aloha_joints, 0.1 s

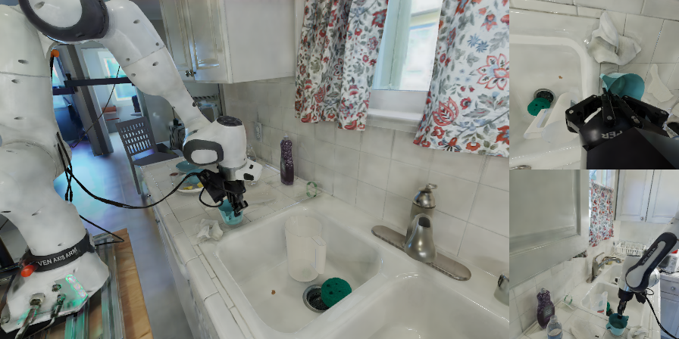R joints -18 15 16 -143 23 159 -22, 476 1 62, 6 19 -98, 2 98 20, 4. Camera 171 -684 532, 46 80 -39, 85 -52 -8
[-0.317, 0.259, 0.275, -2.494, 0.404, 2.783, -0.392, 0.05]

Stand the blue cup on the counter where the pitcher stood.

[-0.318, 0.275, 0.276, -2.493, 0.406, 2.794, -0.397, 0.00]
